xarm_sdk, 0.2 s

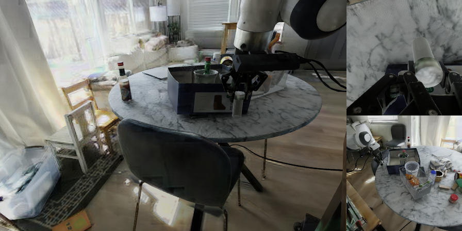R 460 58 94, 14 -16 -98, 76 65 0, 36. Camera 258 610 336, 58 -66 -47, -77 -64 -5
arm.set_servo_cartesian([460.5, 57.6, 93.9, 179.9, 12.5, 130.4])
arm.set_gripper_position(344)

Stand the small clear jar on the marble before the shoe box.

arm.set_servo_cartesian([403.0, -17.0, 107.7, 180.0, 14.1, 124.5])
arm.set_gripper_position(0)
